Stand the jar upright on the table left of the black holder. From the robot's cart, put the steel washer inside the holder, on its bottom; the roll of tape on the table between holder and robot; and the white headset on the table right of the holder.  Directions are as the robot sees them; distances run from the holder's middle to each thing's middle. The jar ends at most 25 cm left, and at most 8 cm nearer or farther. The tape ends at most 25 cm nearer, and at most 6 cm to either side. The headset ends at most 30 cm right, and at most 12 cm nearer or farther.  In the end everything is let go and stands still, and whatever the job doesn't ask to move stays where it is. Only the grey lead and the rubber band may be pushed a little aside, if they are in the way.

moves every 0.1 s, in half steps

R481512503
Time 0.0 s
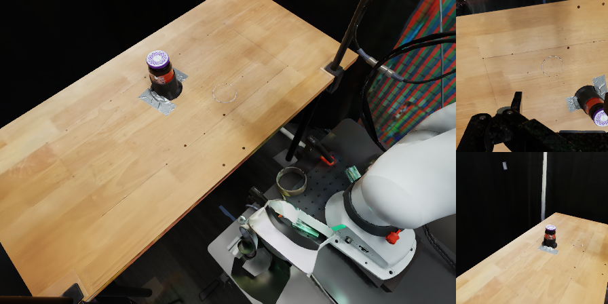C564 R524597394494600500419495442088e588519291

R465524505
R428546512500498498500
R396566517
R365584523500498498500
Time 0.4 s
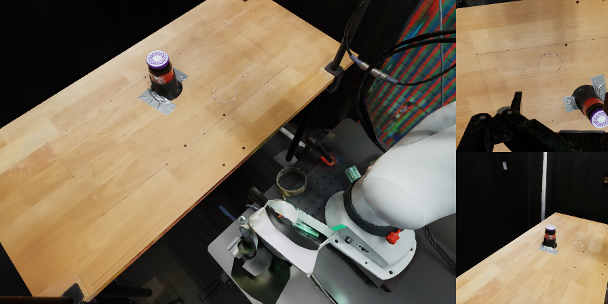C564 R516603395496600500420497440088e584519296

R350592529
R342594534498498498500
R339594539
R336594541498500498500
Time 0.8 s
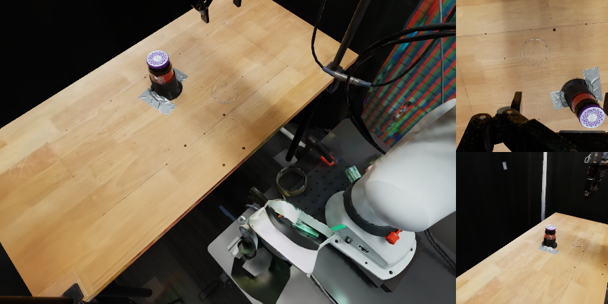C564 R495618397498600501422499438088e571520308

R336594541498500500500
R336594541498500500500
R336594543498500498500
R342588542500500498500
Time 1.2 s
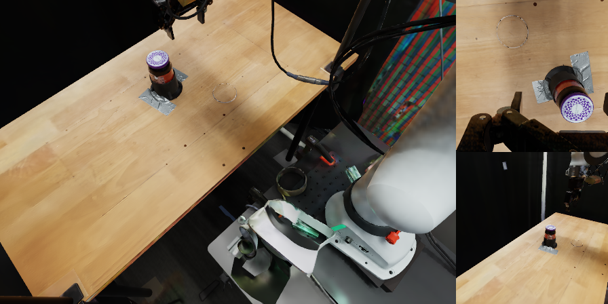C564 R473632400499600499423498436088e556526322

R350584543500500498500
R371572542
R389562541503500496500
R414544536
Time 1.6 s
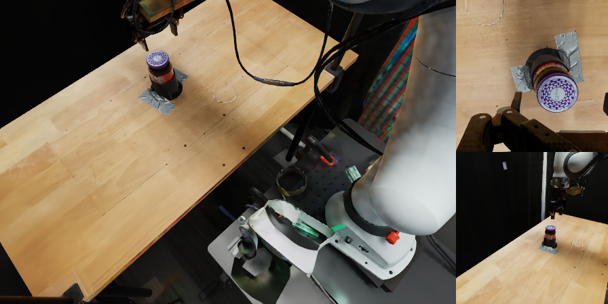C564 R455643403499600498424498435088e543536331

R433532531
R458514522
R477502517
R490496513
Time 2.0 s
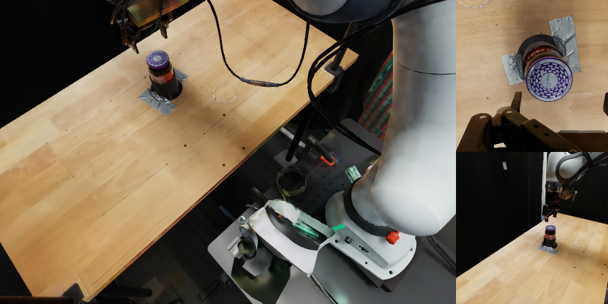C564 R449647406498600499424498435088e537541335

R497492508
R499494506
R499496504
hold
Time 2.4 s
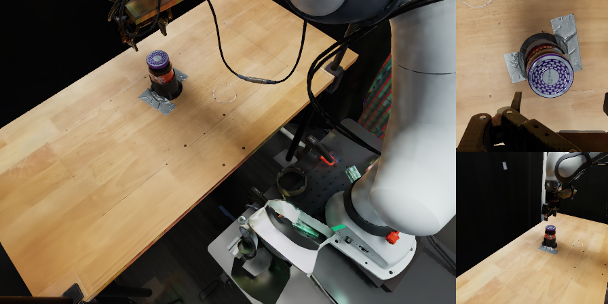C564 R449646407500600500423500436088e537542335

hold
hold
hold
hold
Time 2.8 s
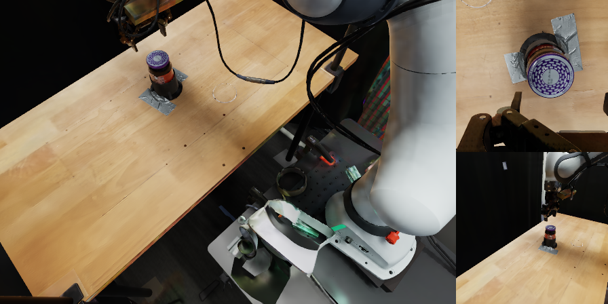C564 R448646407500600500423500436088e536542335

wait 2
R504516499
R508532499
R512560500
R514582502
R512572504
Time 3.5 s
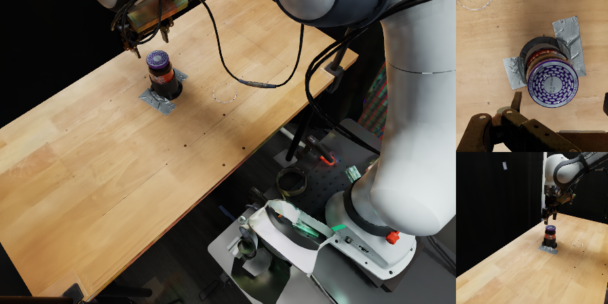C564 R449653406502600499423500436088e535544337

R511570506
R509560505
R509548505
R507544505
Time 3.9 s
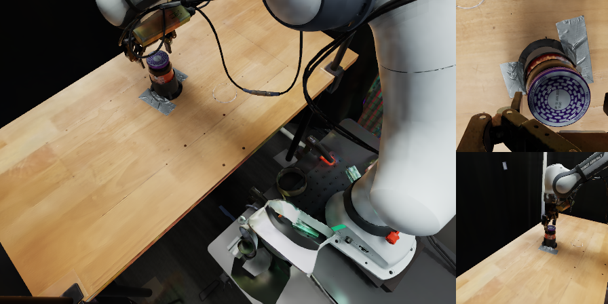C564 R449662406502600498423500436088e533547338

R507538505
R507534505
R509530505
R509524505
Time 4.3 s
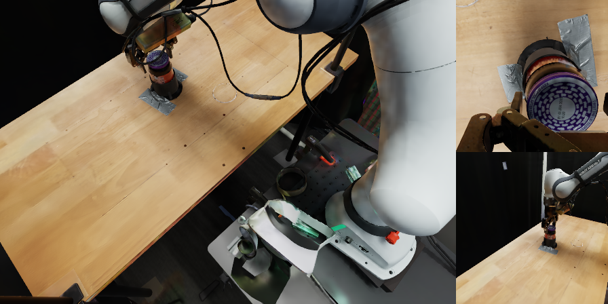C564 R449667406502600498423500436088e532549339

R509522505
R509522505
R509524505
R509520505
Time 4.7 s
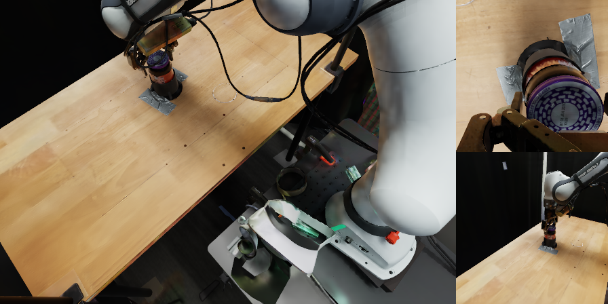C564 R449669406502600498423500436088e531550340

R509516505
R509510505
R507506505
R509504505
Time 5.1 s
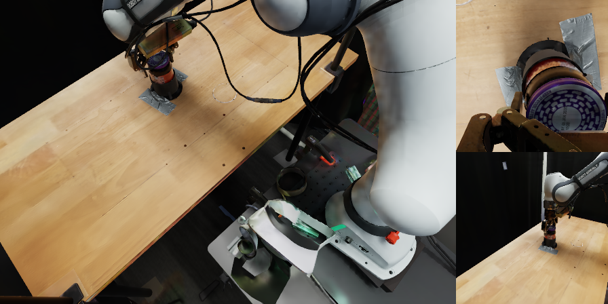C564 R449671406502600498423500436088e531551340

R507502505
R510502503
R508500499
R508496497
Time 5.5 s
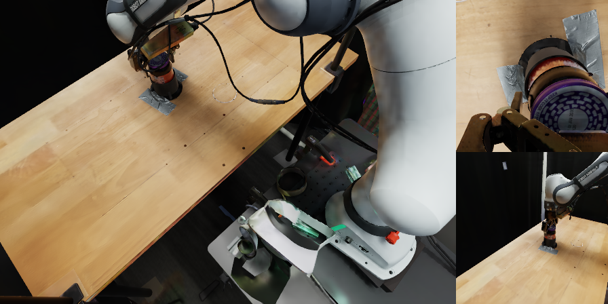C564 R450672407500600500423500436088e531550340

R507492497
R505490497
R502492498
R502496498
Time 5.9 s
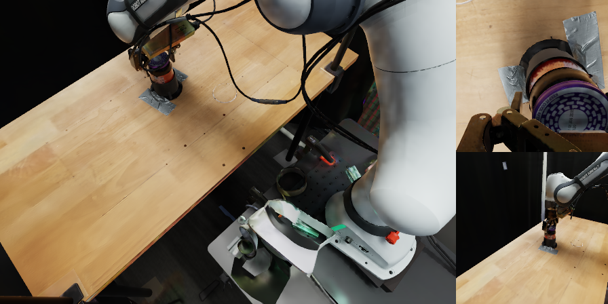C564 R450671407500600500423500436088e532549340

hold
hold
hold
hold
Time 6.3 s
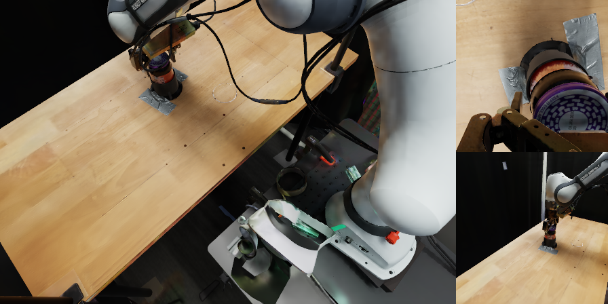C564 R451671407500600500423500436088e532549340

hold
hold
hold
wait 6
R496502501500498500460
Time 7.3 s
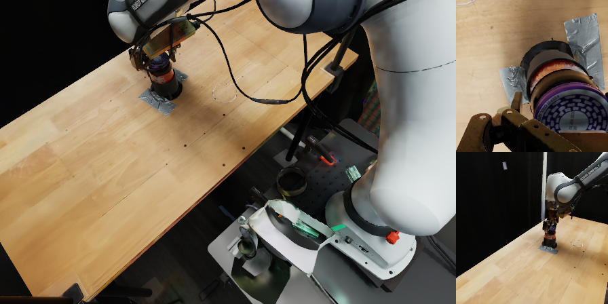C564 R451671407500600500423500436087e532549340

R496502501500498500460
R496502501500500500460
R496502501500500500460
R498502502500500500460
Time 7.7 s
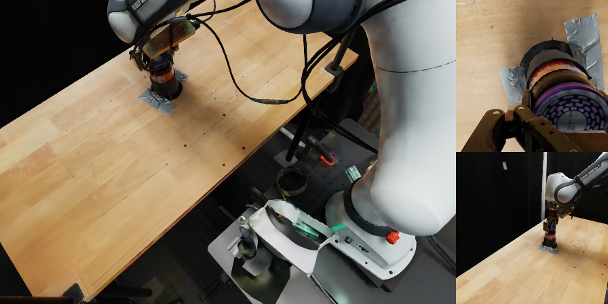C564 R451671407500600500424500435071e532549340

R498502502500500500460
R498502502500500500460
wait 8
R498480500
R498458500
R498424500
R498390500
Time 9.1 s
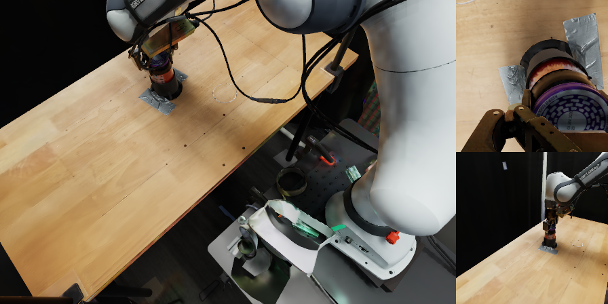C564 R450669407501600500424500435071e532549339

R498364500
R500348498
R484358482
R469376463
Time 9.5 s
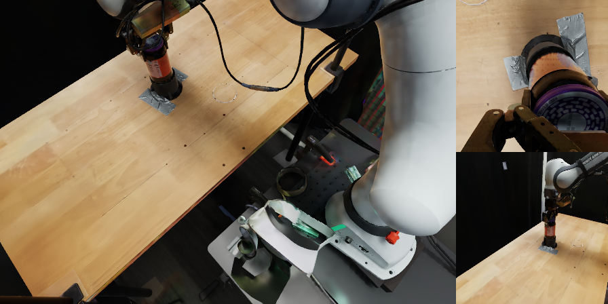C564 R449654407501600500424500435071e534545337

R449414444
R434442428
R428464423
R448472442
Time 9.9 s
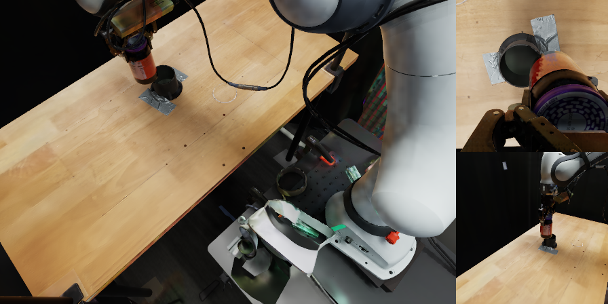C564 R439649398499600499425499433071e533544334

R449478450502506498490
R446482454502506498490
R437484448502506498490
R446482456502506498490
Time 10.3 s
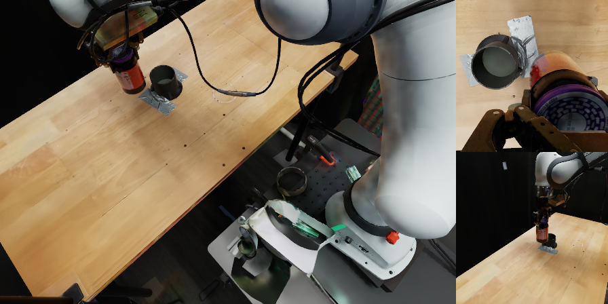C564 R431650390499600499425499433071e529546332

R444494456502506498490
R444504456502506498490
R447510458503506496490
R456530467502506498490
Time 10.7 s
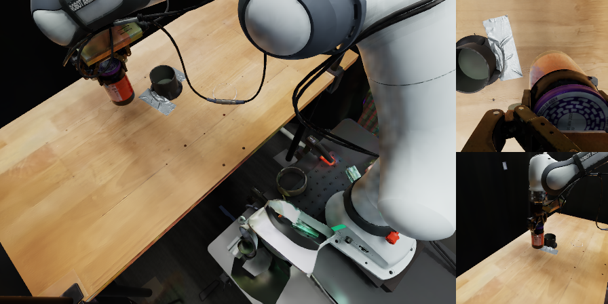C564 R424654383500600498425499433071e525550332

R467544477504506499490
R477544489504506499490
R484540500506506501490
R485530504506506503490
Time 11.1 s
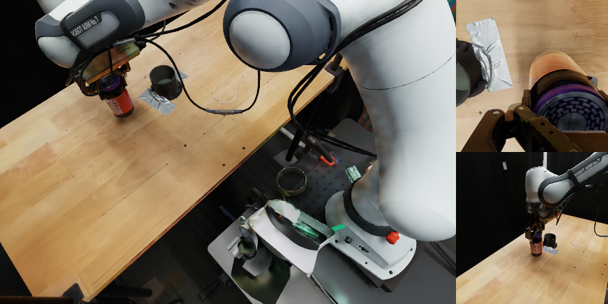C564 R422665380501600497425499434071e521556332

R487518506506506503490
R489504505506506503490
R489498505506506503490
R489494506506506503490
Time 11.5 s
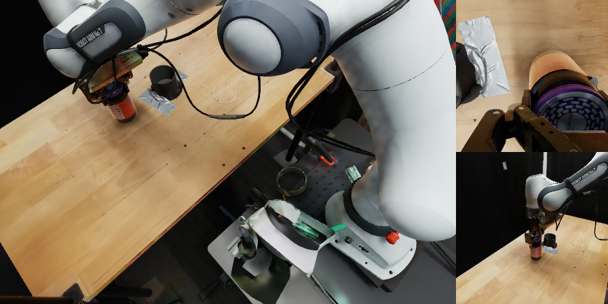C564 R421671380501600497425499434071e520558333

R491492507506506503490
R491490505506506501490
R493494505506506501490
R493500505506504501490
R493506503506504501490
R495506503506504501490
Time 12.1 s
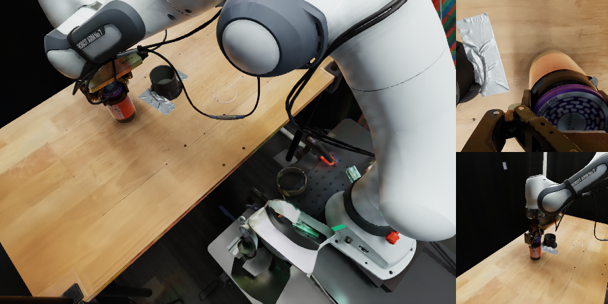C564 R421671381501600498425499434071e519559333

R495506503506504501490
R496506501506506501490
R496506501504506501490
R496506501504506501490
R496506501504504501490
R498506502
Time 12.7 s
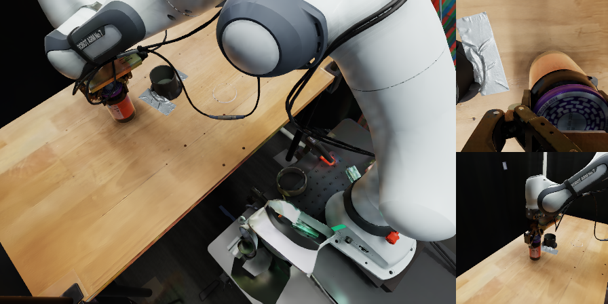C564 R420672381500600498425499434071e519559333

R498506502
R500506500
R502506500
R502504500
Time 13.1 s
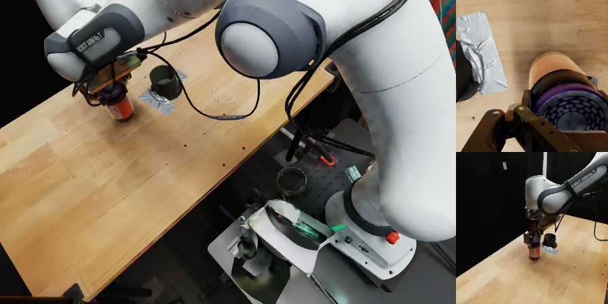C564 R420672381500600499424499435071e519559333

R504504501
R504504501
R504504501
R504504501500502498517
R504504501500502498517
R504504501500500498517
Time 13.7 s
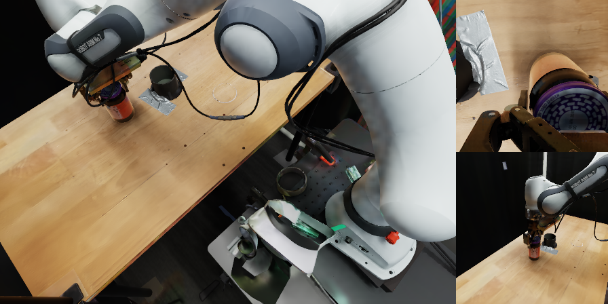C564 R420673381500600500424500435081e519559333

R504500501500500500511
R500470500
R498442498
R500402498
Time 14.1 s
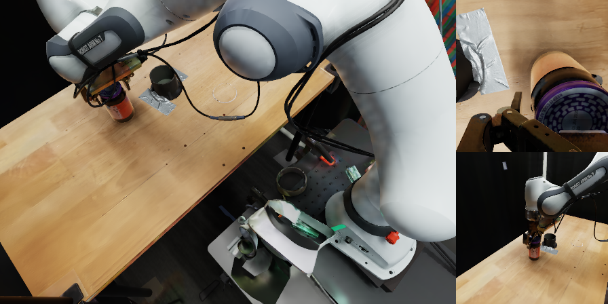C564 R419672382499600500424500436088e519559333

R505368495
R521352483
R535350471495498495500
R570368437483492490500
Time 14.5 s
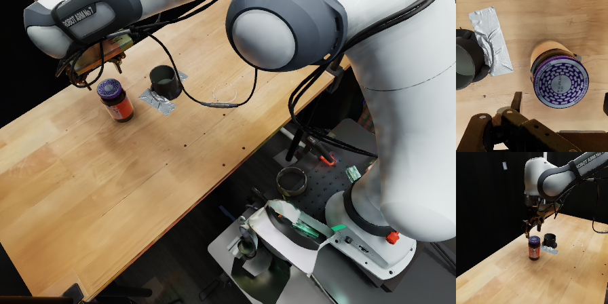C564 R419654382499600501424500436088e523552330

R600386409472488486500
R628414381464484487500
R646432368459480488500
R659446361459478488500
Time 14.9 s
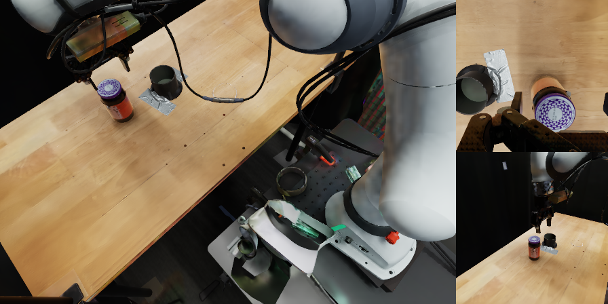C564 R432643370507599489427497432088e531542326

R666452356457478488500
R669454353457478488500
R669454353457478490500
R667452352459478492500
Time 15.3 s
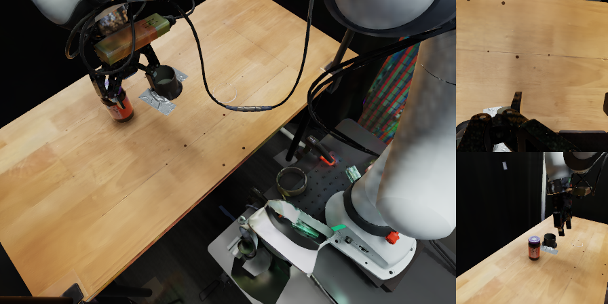C564 R453639353517594472432490427088e542532321

R665452354459478492500
R665452354459480492500
R662452356459480492500
R660452357458480494500
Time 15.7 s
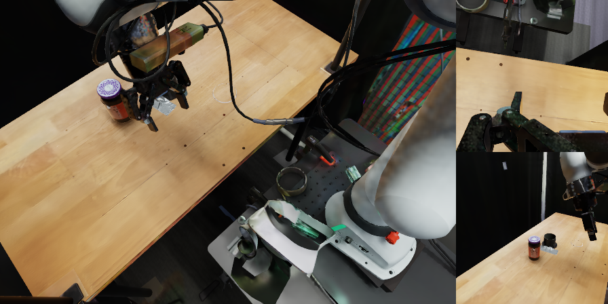C564 R474635334527586457438482424088e552525314

R658452359458480494500
R656454359460482494500
R654456358460482496500
R650464356460484496500
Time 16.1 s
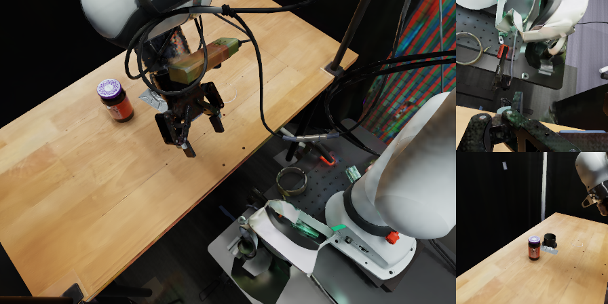C564 R494631317537575445443472423088e562521307

R648470356460484496500
R635484360468486499500
R625496364476490501500
R605504378483494504500
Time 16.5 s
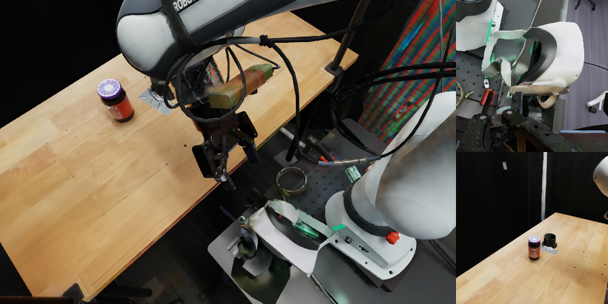C564 R512631299544564438446464424088e571519300

R591508390489496506500
R567508415493498509500
R548508432496500512500
R529504456498502512500
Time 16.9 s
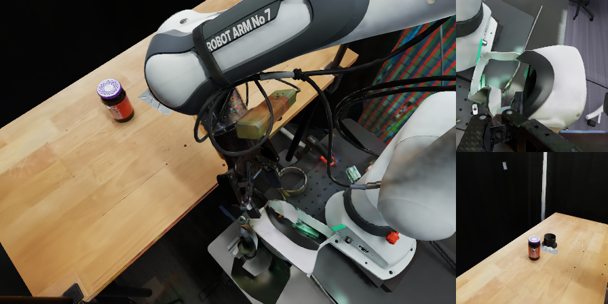C564 R522633289546562437446463424088e578519295

R514500470498502512500
R507496479497502510500
R503494480497500510500
R501496480497500510500
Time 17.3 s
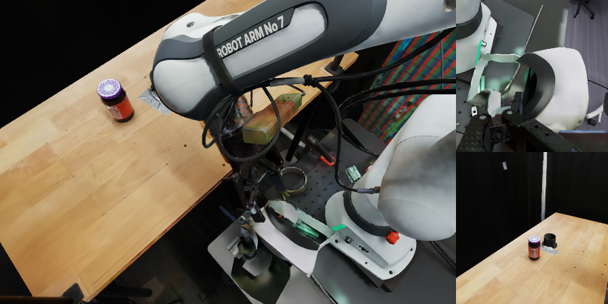C564 R523633287546563437446463424088e580519293

R501496480497500510500
R502496484497500508500
R503496490
R503498496
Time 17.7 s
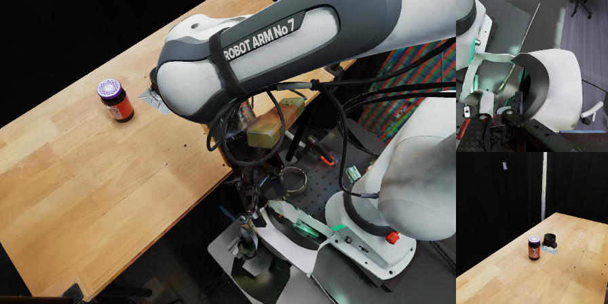C564 R523633285544563436448460425088e582519291

hold
hold
hold
R497500504
